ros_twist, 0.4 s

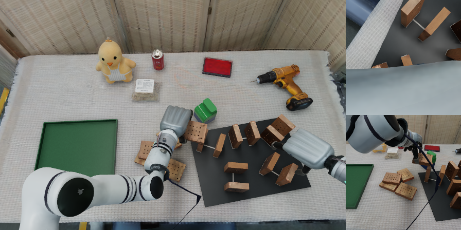R 365 -365 175, -17 28 -94, 83 56 1, 82, tips -23 77 140, -28 147 150, -37 81 95, -41 87 70, -53 92 57. L 486 -65 135, -3 -39 -92, 96 -26 8, 66, tips 0 83 134, 13 140 149, 23 82 97, 37 84 82, 59 86 88. Camera 197 -27 902, 41 1 -91, -3 -100 -2

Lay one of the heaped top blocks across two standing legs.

right_twist: {linear: {x: 0.027, y: -0.063, z: 0.027}, angular: {x: 0.01, y: 0.03, z: -0.39}}
right_gripper: {position: 0.087}
right_thumb: {thumb_x: 0.000, thumb_y: 0.000, thumb_z: 0.000}
right_index: {index_x: 0.000, index_y: 0.000, index_z: 0.000}
right_middle: {middle_x: 0.000, middle_y: 0.000, middle_z: 0.000}
right_ring: {ring_x: 0.000, ring_y: 0.000, ring_z: 0.000}
right_little: {little_x: 0.000, little_y: 0.000, little_z: 0.000}
left_twist: {linear: {x: -0.025, y: -0.101, z: 0.015}, angular: {x: 0.00, y: 0.11, z: -0.16}}
left_gripper: {position: 0.021}
left_thumb: {thumb_x: 0.000, thumb_y: 0.000, thumb_z: 0.000}
left_index: {index_x: 0.000, index_y: 0.000, index_z: 0.000}
left_middle: {middle_x: 0.000, middle_y: 0.000, middle_z: 0.000}
left_ring: {ring_x: 0.000, ring_y: 0.000, ring_z: 0.000}
left_little: {little_x: 0.000, little_y: 0.000, little_z: 0.000}
